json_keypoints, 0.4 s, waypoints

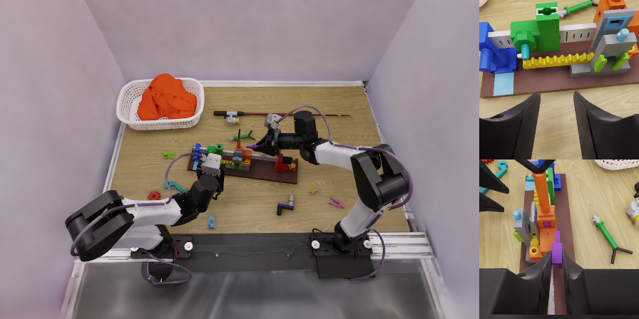R 331 -27 121, 20 94 -29, 98 -21 0, 12. L 251 125 75, 91 -23 -33, -25 -97 0, 41. Camera -183 49 938, 49 -1 -87, -1 -100 1
{"right": {"points": [306.3, -139.4, 155.6, 315.0, -23.7, 121.0, 346.1, -30.4, 121.0]}, "left": {"points": [141.5, 153.2, 115.3, 243.5, 95.7, 75.2, 258.7, 155.0, 75.5]}}

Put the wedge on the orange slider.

{"right": {"points": [302.5, -134.2, 146.9, 310.4, -18.2, 115.8, 330.2, -21.2, 115.9]}, "left": {"points": [141.5, 153.1, 115.5, 243.6, 95.3, 75.4, 258.9, 155.2, 75.7]}}
